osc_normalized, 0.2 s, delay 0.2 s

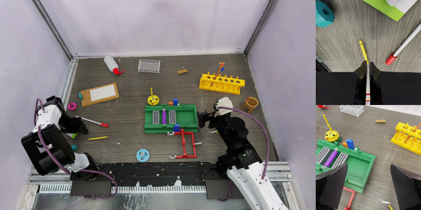R 225 -224 202, 93 34 -18, 34 -94 0, 79. L 187 362 68, 2 -4 -100, 100 -5 2, 4. Camera -171 -29 950, 50 2 -87, -1 -100 -3

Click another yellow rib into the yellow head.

[0.000, 0.000, 0.000, 0.000, 0.000, 0.000, -0.81, 0.003, -0.001, 0.001, 0.000, 0.000, 0.000, 0.29]
